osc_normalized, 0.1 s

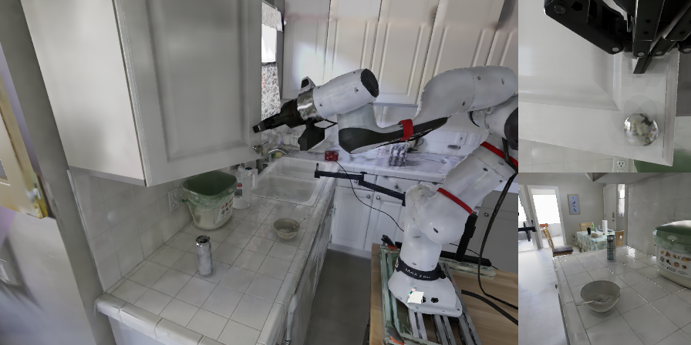R 540 121 783, 88 -21 -42, -22 -97 1, 0. Camera 258 868 956, 32 -87 -37, -94 -35 0

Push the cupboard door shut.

[0.076, -0.039, 0.003, -0.002, -0.001, 0.015, 1.00]
